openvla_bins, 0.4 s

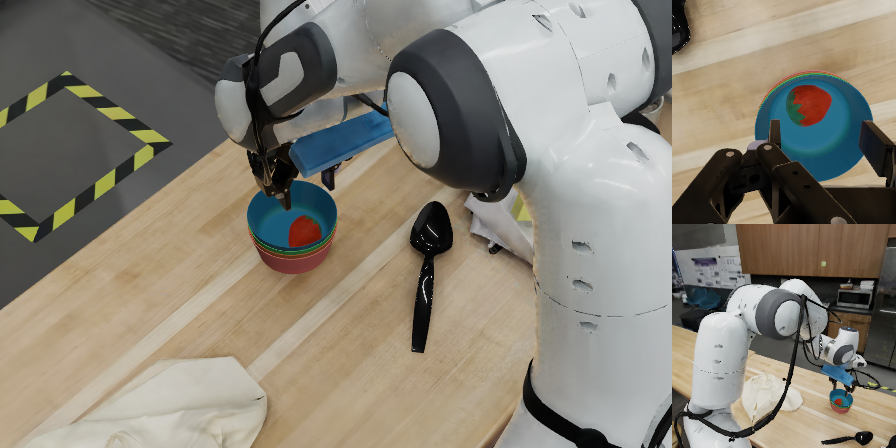R -37 -40 1379, 1 65 76, -84 41 -34, 61. Camera 1157, 0 -65 -76

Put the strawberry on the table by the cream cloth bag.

122 148 164 128 101 99 179
